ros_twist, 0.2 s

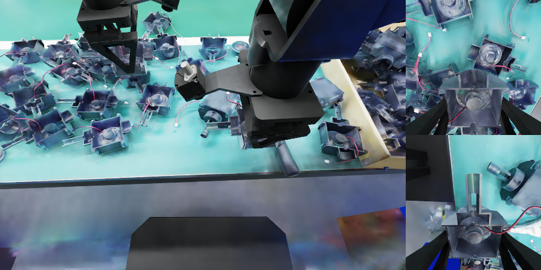R 366 -52 93, 0 0 -100, 100 6 0, 58. L 511 161 103, 0 -1 -100, -98 -18 1, 58. Base. Camera 219 27 316, 51 -1 -86, 0 -100 0

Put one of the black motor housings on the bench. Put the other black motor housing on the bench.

right_twist: {linear: {x: 0.005, y: 0.010, z: 0.000}, angular: {x: 0.04, y: -0.02, z: -0.03}}
right_gripper: {position: 0.017}
left_twist: {linear: {x: 0.000, y: 0.000, z: 0.000}, angular: {x: 0.00, y: 0.00, z: 0.00}}
left_gripper: {position: 0.017}
cmd_vel: {linear: {x: 0.000, y: 0.000}, angular: {z: 0.00}}
